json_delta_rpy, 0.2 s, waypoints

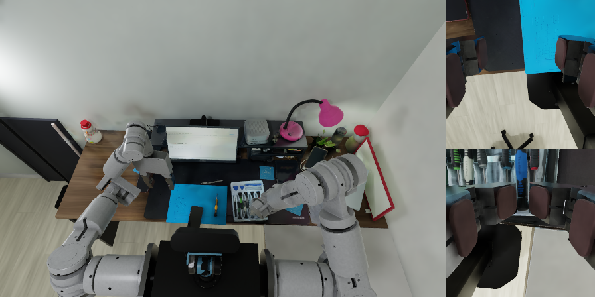R 373 -232 43, 18 2 -98, 7 -100 -1, 18. L 440 270 207, 0 0 -100, -13 -99 0, 95. Camera -104 -39 1334, 57 1 -82, 3 -100 1

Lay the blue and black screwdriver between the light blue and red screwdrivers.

{"right": {"position": {"x": -0.4, "y": 1.1, "z": 1.1}, "rotation": {"roll": 0.2, "pitch": -0.3, "yaw": 0.4}, "grip": 0.17}, "left": {"position": {"x": -0.2, "y": 0.4, "z": 0.0}, "rotation": {"roll": 0.2, "pitch": -0.4, "yaw": -0.3}, "grip": 0.95}}
